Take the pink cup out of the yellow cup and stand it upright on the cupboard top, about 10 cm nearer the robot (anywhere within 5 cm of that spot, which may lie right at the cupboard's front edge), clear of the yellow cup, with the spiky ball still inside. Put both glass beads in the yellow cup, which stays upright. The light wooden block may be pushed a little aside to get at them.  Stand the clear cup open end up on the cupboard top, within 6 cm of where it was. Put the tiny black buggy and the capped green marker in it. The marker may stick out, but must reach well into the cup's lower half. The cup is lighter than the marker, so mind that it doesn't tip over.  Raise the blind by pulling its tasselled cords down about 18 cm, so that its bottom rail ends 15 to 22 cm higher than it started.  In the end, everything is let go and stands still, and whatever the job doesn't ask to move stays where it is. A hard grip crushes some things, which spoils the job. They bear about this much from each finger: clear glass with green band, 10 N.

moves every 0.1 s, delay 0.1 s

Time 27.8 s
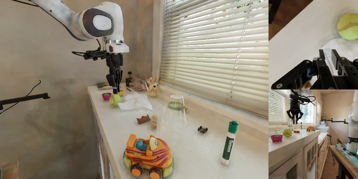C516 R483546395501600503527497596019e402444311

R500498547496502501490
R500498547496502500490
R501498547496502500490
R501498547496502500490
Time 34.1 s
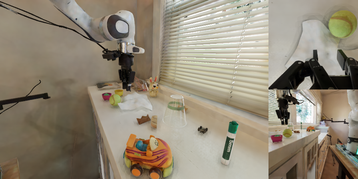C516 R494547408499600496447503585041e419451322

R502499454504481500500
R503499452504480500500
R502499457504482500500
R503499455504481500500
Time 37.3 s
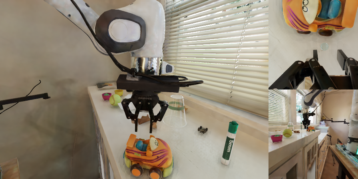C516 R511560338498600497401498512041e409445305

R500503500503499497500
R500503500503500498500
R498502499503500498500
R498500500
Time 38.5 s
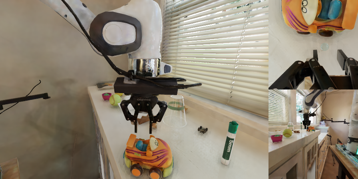C516 R511561338501600500401501511041e407445304

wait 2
R501504501
R501506500
R501507500
R501510500
R501511500
R502511500
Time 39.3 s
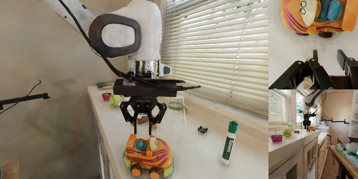C516 R511562337501600500401501512041e408445304

R502512500
R503512500
R503511500
R503511500
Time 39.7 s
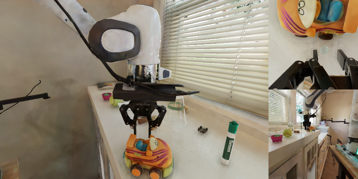C516 R510565337501600500401501512041e409445305

R503512500
R503511501
R503511501
R503512500
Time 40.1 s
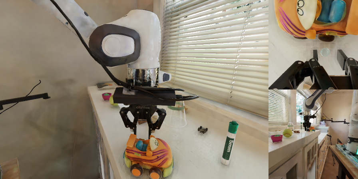C516 R510567337501600500401501512041e410445305

R503511500
R502512500
R502512500
R503511500
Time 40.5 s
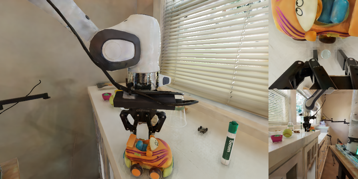C516 R510570337501600500401501512041e411445305

R503511500
R500500500
hold
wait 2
R500501500500500500460
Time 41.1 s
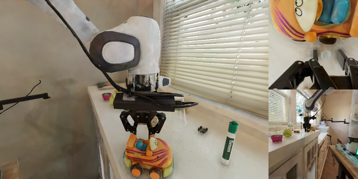C516 R510570337501600500401501512041e411446305

R500501500500500500460
R499501500500500500462
R499502500500500501472
R495484512500500501482
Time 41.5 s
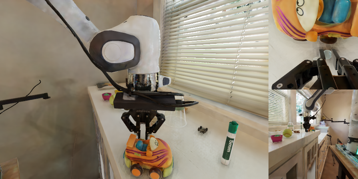C516 R511570337501600501401501512018e411445305

R492466525500500501483
R488449537500500501483
R488435545
R486437553
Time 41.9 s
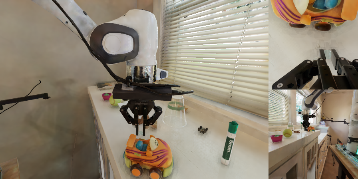C516 R509563343501600501401500510017e408445306

R484443558
R484461556
R486475553
R488486549499502502490
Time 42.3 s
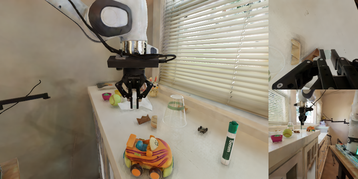C516 R504548360502600501400502509017e402444306

R490492548499503502490
R492495549499503502490
R493497550499502502490
R493498551
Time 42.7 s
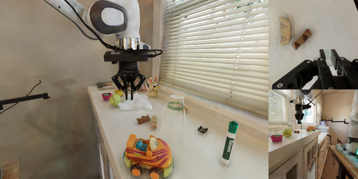C516 R499546374502600501401501510017e403444308

R494498550
R494498550498502501490
R495498550498502501490
R495498549497502500490
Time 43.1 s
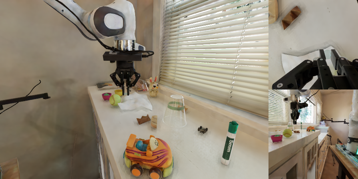C516 R494546389500600503400500510017e407445312

R496498549497502500490
R497498549497502500490
R497498549497502500490
R497499549497502500490
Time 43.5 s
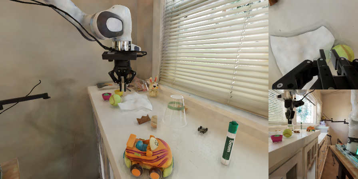C516 R490546403500600503401499510017e411447317

R497499549497502500490
R497499550496502499490
R497499550496502499490
R497499551497502499490
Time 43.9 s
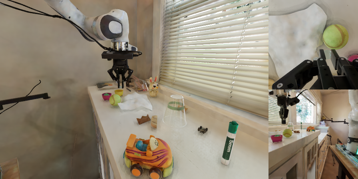C516 R486546417499600503401499510017e416450322

R498500551497502499490
R498500551497502499490
R498503550497502499490
R498506551497502499490
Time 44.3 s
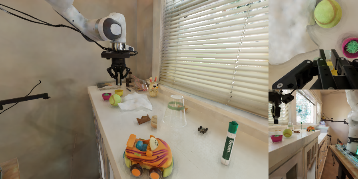C516 R482545431499600503401499510017e421455329

R498509550497502499490
R500517544496502499490
R502522537496502499490
R504525530497502499490
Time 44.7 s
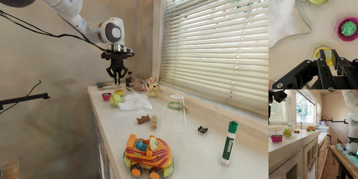C516 R478548445498600503401498510017e425461337

R506519520497502498490
R507516514497502498490
R507513512497502497490
R507512511498502497490
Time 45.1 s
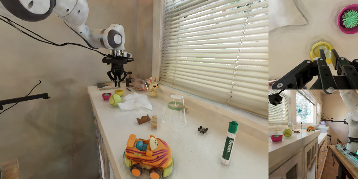C516 R477554450497600502401497510017e428466342

R506512510498502497490
R506512509498502497490
R507512509498502496490
R507512509498502496490
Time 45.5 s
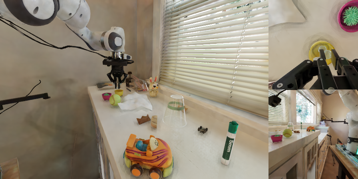C516 R477557452496600501401496510017e429468344

R507512510498502496490
R507510509499502496490
R508507508499502496490
R509505506499502496490
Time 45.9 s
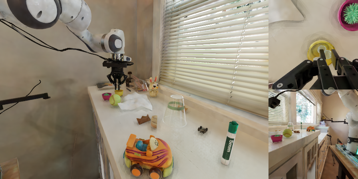C516 R476559453496600501401496510017e429469345

R509503505499502496490
R509503505499502496490
R509503505498502496490
R507503504498501497490
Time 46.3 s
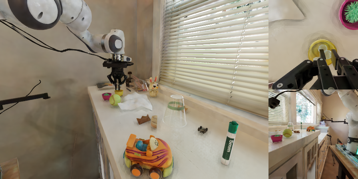C516 R477559454497600501401497511017e430470346

R504503503
R502502501
hold
R500498497
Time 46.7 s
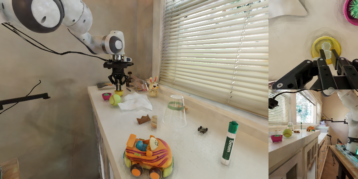C516 R478561456500600500401500511017e430471348

R499498496
R499498497
R498499497
R499499498
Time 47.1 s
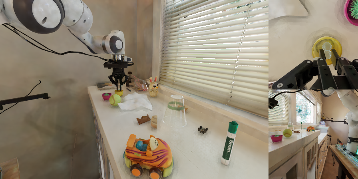C516 R479560455500600500401500512017e430471348

R499499498
R499499499
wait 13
R499505499
R498509498
R499509498501500500514
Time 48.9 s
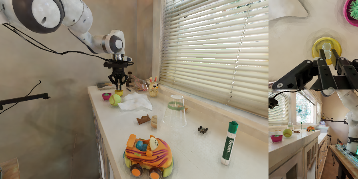C516 R478560455500600499401500512017e430471348

R499507499
R501504501
R502502502502500499496
R506485499504507496490
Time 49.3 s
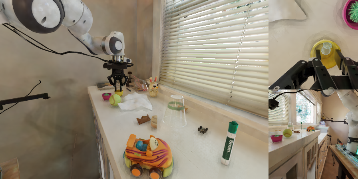C516 R478562454499600498401499511030e429471347

R509470495506514492492
R516465483507520490540
R521466472507523488540
R526477462507524488540
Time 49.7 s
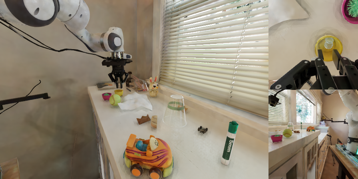C516 R481555453505600503403504522029e427467344

R530487456507524488538
R523496463505519490529
R523498463505518490520
R523497464506519490511
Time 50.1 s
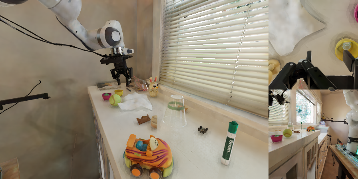C516 R489550443515599507410511542065e422458336

R520496471505516491500
R522494468506517491500
R524493467506518490500
R521494473506516491500
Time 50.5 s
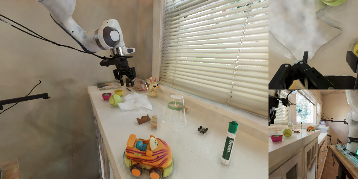C516 R496549434524597508419516557072e419454330

R522493470506517491500
R524492468507518490500
R521493474506515492500
R523493471506516491500
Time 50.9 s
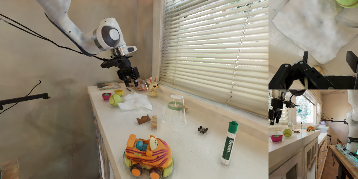C516 R503548425534594508431519570072e416451326

R525492470507518490500
R521493475506516491500
R523493473507516491500
R525492471507517491500
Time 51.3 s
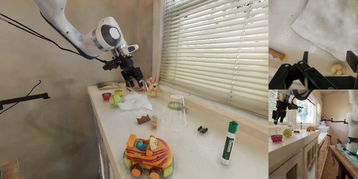C516 R510546415542590506444521580072e414449322

R522492476507515492500
R524492473507516491500
R526491472507518490500
R522492477506515492500
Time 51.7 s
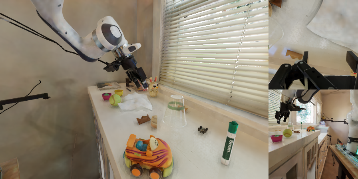C516 R516544406550587503459520589072e413448319

R524492475507516491500
R526491473508517491500
R523492477507514492500
R525492475507515491500
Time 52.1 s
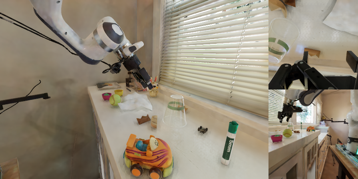C516 R523543398557582498476518595072e412448317

R527491472507517490500
R523492478507514491500
R525492475507515491500
R527491473507517490500
